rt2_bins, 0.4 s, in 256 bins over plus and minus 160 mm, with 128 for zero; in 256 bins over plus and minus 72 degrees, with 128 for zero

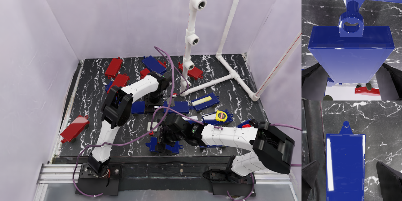R 133 25 82, 8 73 -68, 100 -5 6, 91. L 341 105 49, 2 16 -99, -99 -10 -4, 71. Camera -175 15 939, 53 6 -84, 4 -100 -5

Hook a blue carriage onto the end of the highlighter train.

0 126 125 107 122 132 128 0 127 129 120 130 130 128 93
